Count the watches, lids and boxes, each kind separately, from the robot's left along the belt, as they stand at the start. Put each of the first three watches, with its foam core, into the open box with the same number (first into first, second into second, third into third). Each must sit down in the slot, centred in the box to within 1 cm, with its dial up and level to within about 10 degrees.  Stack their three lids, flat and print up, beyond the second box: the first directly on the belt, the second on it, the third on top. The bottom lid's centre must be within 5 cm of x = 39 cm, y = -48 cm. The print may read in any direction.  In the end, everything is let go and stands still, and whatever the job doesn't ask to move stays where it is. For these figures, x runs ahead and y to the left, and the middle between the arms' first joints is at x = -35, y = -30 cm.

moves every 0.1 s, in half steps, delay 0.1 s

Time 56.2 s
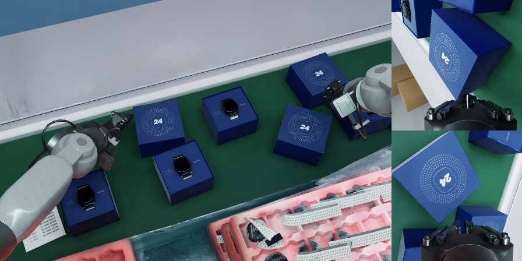C559 R590736414488587548446453570010e613619301 L459747411532559574452578460004e414662278

R548510452502486513500 L522502517502490494500
R551512455502488513500 L512502508
R543508454504482516500 L497502503
R541510468502492509500 L480474496
R526508489 L469448491
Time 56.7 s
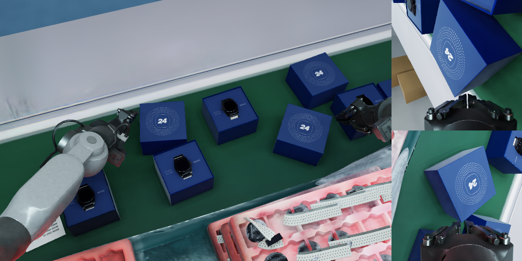C559 R598738403469583547441445559010e623624290 L462747413530557576457579457004e417663279

L470452495
L480462477e447490474
L483466451498500499500e432490461
L473460444
L490470464
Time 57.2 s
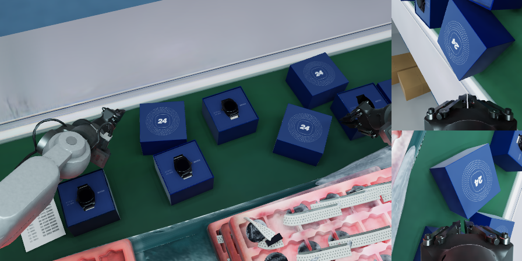C559 R600739402469583547442444559010e624624288 L453736405528558577457579456004e402658272

L493476460500500500500
L481478446
L471474437
L484482456
L488482455498500501500
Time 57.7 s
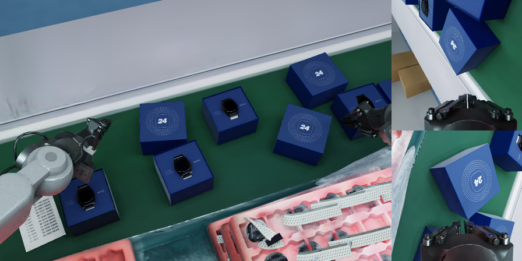C559 R600739402469583547442444559010e624624288 L448730395528557577458579456004e390654264

L481480444
L475478444
L483484453
L488486463e475498465
L486488469e479500471
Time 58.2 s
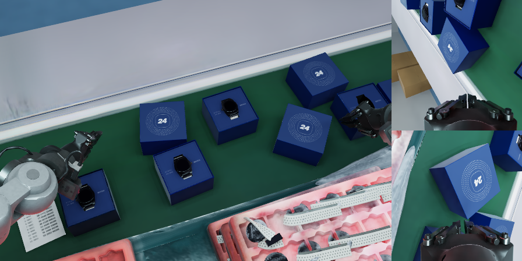C559 R600738402469583547442444559010e624624288 L443726382528558576457579455004e381651254

L489490474500498500500
L492492479
L495492482
L490492484
L489494486
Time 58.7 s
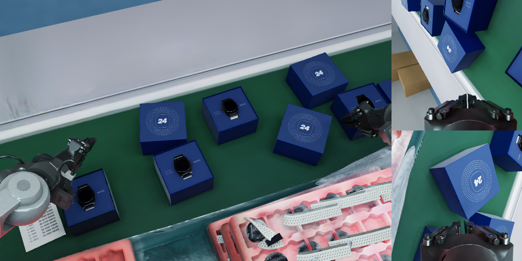C559 R600738402469583547442444559010e624624288 L442724378527558577458579455004e378650249

L491496487
L491496487
L493498489
L495498494
L497500497
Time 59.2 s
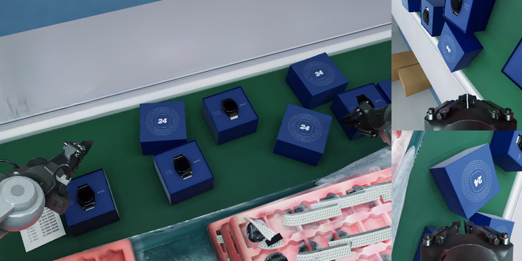C559 R600738402469583547442444559010e624624288 L441723375527558577458579455004e376649247

L494500498
L494500500
L496500499
hold
hold
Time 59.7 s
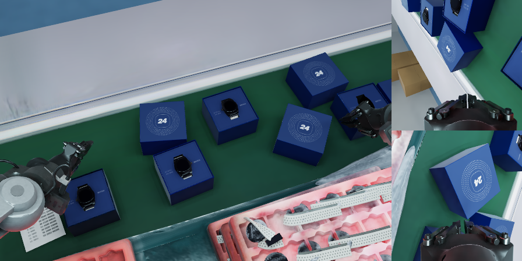C559 R600738402469583547442444559010e623625289 L440723375527558577458579455004e377649247

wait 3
R498522501 L527512506496506501500
R495542503 L555524512492514500500
R497550497 L561522514492516498500
R491534502 L550524513494514498500
R485520508 L556530515492514500500
R478510512 L569532514492516500500
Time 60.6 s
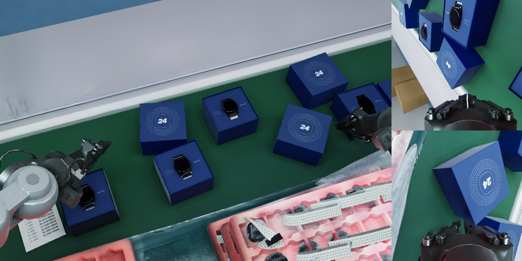C559 R598746403469582547442444559010e620625294 L453728377536562569453576456004e381650254

R485508508 L547522512494512498500
R481504513 L543524511494512498500
R477500522 L554528514492514500500
R469498528 L571530515492518500500e546524541
R477500520 L545522511494512498500e534522525
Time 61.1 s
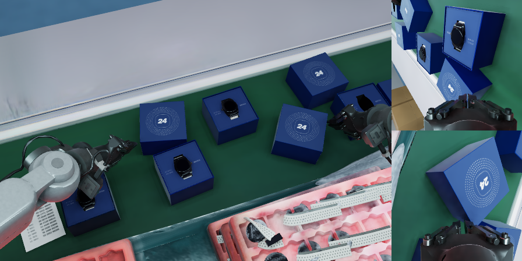C559 R593747407469582547442444559010e616626299 L470735380546567558446573459004e391653265

R476500516 L525538514496506499500
R474500517 L526556516496506499500
R471498519 L530560511496506499500
R467500519 L507544525498498499500
R466500521 L492528541498492499500
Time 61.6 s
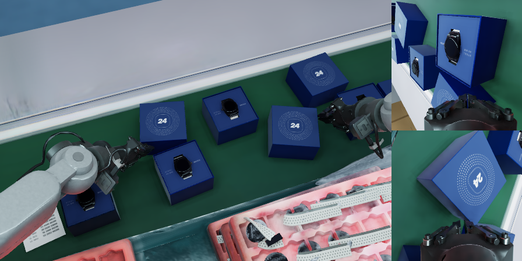C559 R587747411469582547442444559010e612626303 L476746384549568554445572459004e400659271

R475500515 L487514550500484500500
R488500507 L486504554500478500500
R515476500 L493500531501486498500
R531448501 L501498511e507514498
R531452507
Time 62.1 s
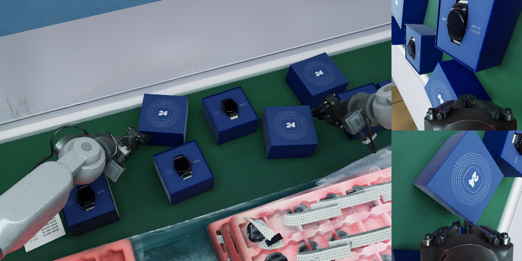C559 R585745413469583546441445559010e611625303 L473747393543568559449572453004e405661274

R506450479501514502500 L501476484
R487442446497526503500 L498448466
R466446438499528510506 L484436464501496498516
R462460447501528511506 L474442467503494497516
R467478444500526508505 L464454468505494497512
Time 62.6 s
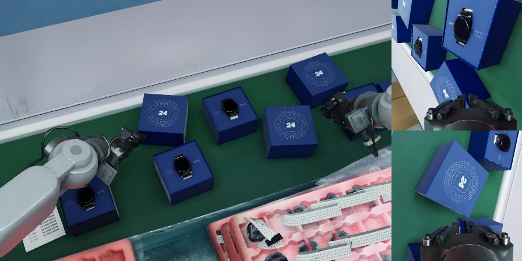C559 R585733403478583551455445570014e623623289 L468737387540568561451573452017e396658267

R464490445500522508506 L458462466504492499528
R466502446498522508505 L453466467504490499525
R469510445498524506500 L452468467505490497517e455500447
R477506464499514504500 L471480479503494497500e473506465
R474512461498512506500 L471482477501494496526
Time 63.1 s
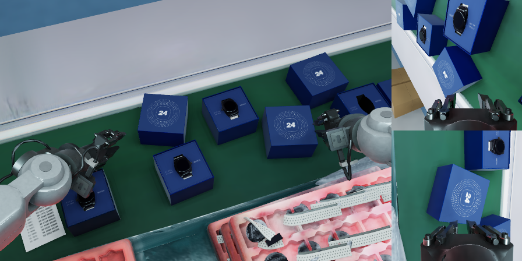C559 R579733392485583554471444578019e630627279 L456730380535565567455575451044e385656257

R480518461499520504500 L462476472502492499525
R473524452498520506500 L449476474504490499517
R479522460497514503500 L468478480504494499500
R483520466497510503505 L478482483502494499520
R487516473498510501505 L481484486502496499520
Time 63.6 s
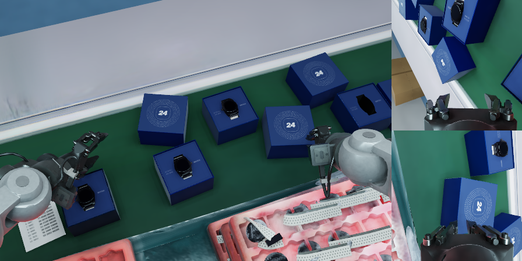C559 R574737384491583555485444582020e630629278 L446726374531564571459576449072e378654248

R488516478498508501500 L483486489502496499513
R487512481500504500500 L483488493
R492508485500504500500 L489488495
R491508487499504502500 L491488495502498499500
R493506489499504502500 L493490496e496508486
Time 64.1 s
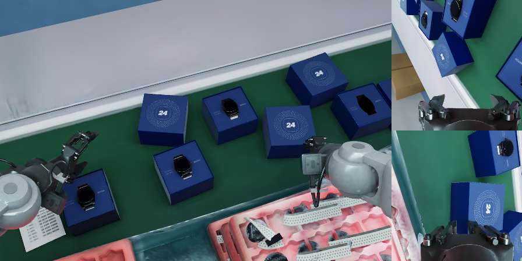C559 R573740379494583555491445583024e630628279 L441723371529563572461577449088e376653244

R491506489498504499500 L493492494501498498500
R491506489500504500500 L490496493501496498500
R491502495 L495496496
R497502495
L504498501
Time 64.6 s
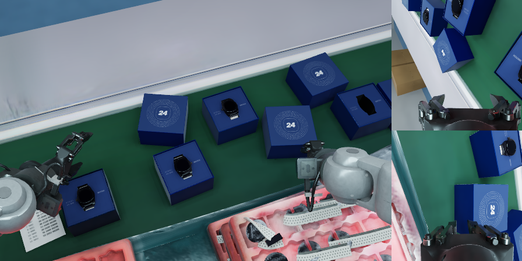C559 R571742377496584555494445583024e628628281 L438722370527562574462577449088e374654241

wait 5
R501528511
R501558519
R505556526
R502538536497496497500
R499516558499490498506
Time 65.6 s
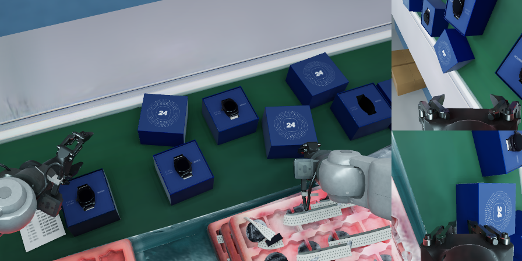C559 R571750381495584555495445583024e623625289 L439722370528562574463578449088e374654241

R500506569501486498506
R500500575502486499509
R500500575505486497506
R496502576509484498508
R492504575513484500506
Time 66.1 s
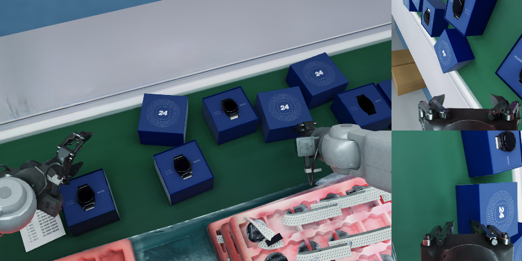C559 R570751398488582555485443581034e615624299 L439722370528562574463578449088e375654241

R493508573515486500508
R491510570516486503506
R488510567518486503508
R487510565520490504506
R480512554519494506508
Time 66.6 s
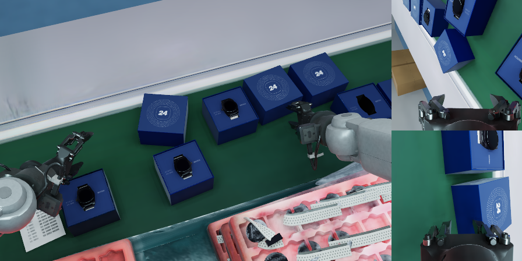C559 R568751417478572565478431569045e608629307 L439722370528562574463578449088e375654241

R475514547517498505505
R481506530519500506523
R484494520525498507521
R489488522529500509532
R490488526528500511521
